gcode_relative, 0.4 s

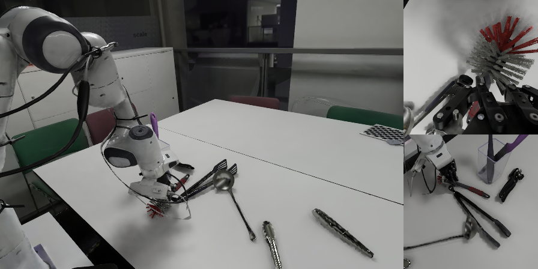R 481 -9 22, 26 15 -96, -48 88 1, 27. Camera 27 -664 627, 66 63 -41, 67 -74 -6

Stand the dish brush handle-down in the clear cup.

G91 G1 X0.0 Y0.0 Z0.0 A0.0 B0.0 C0.0 S27.2
